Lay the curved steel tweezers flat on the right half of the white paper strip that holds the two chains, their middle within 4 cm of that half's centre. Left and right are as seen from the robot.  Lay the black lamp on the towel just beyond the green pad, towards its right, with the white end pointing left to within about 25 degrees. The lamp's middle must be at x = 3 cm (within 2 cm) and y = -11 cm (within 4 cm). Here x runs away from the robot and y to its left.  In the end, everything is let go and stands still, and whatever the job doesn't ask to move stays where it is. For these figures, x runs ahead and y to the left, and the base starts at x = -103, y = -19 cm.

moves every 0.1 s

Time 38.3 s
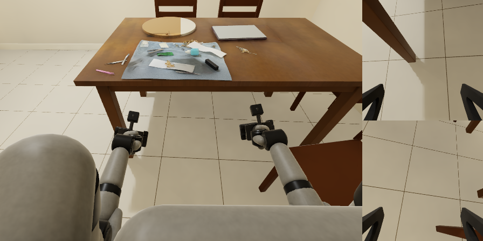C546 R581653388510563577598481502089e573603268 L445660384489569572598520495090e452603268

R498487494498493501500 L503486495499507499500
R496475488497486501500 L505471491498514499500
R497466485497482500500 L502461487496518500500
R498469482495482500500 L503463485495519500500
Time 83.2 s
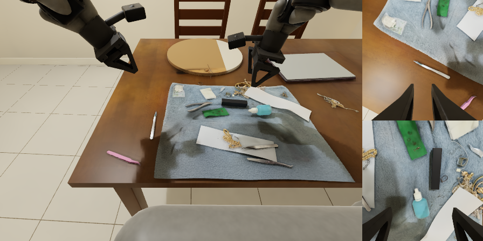C546 R551577366485599503513499599069e597514287 L467562355548586520540499408020e421502262

done
